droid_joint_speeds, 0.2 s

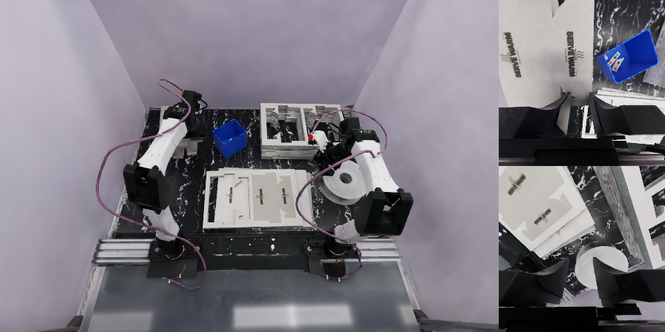R joints -3 83 74 -68 -25 -57, 286 -275 169, 24 40 -89, 85 -53 -1, 55. L joints -13 102 98 -53 -13 -15, 419 241 203, 57 9 -82, 13 -99 -3, 38. Camera -191 35 956, 52 -2 -85, 0 -100 2

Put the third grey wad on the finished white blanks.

[0.00, 0.00, 0.00, 0.00, 0.00, 0.00, 0.39, 0.41, 0.29, -0.31, 0.68, 0.27, 0.31, 1.00]
